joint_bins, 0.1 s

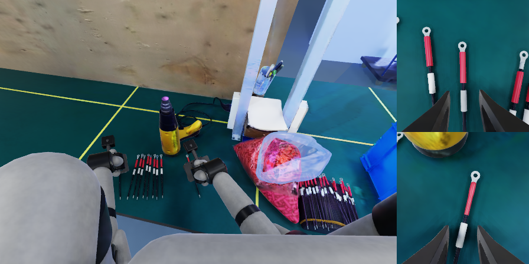R joints 8 -10 -27 -80 -15 42 -4, 529 80 13, 55 32 -77, 50 -87 -1, 30. L joints 8 10 19 -96 7 54 -3, 520 375 31, 55 17 -82, 30 -95 0, 31. Torso joints 720. Base. Camera 66 60 690, 70 -1 -71, 1 -100 2

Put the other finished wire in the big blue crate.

128 128 128 129 128 127 128 87 128 128 128 128 128 128 128 92 128 128 128 128
